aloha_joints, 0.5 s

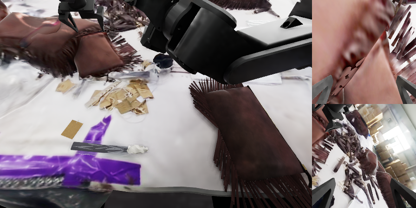R joints -87 22 100 -126 -2 -39 81, 531 25 225, 92 37 -9, 28 -48 83, 85. L joints 101 -35 -112 68 110 39 -66, 715 299 89, 20 8 -98, 15 -99 -5, 99. Torso joints 160. Base. Camera 218 23 337, 52 1 -86, 2 -100 0
[1.756, -0.607, -1.951, 1.191, 1.913, 0.676, -1.148, 0.99, -1.513, 0.385, 1.739, -2.207, -0.027, -0.681, 1.408, 0.85, 0.160, 0.000, 0.000, 0.000]

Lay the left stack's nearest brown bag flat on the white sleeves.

[1.756, -0.607, -1.949, 1.191, 1.907, 0.676, -1.148, 1.00, -1.467, 0.284, 1.761, -2.143, -0.017, -0.681, 1.379, 0.85, 0.160, 0.000, 0.000, 0.002]
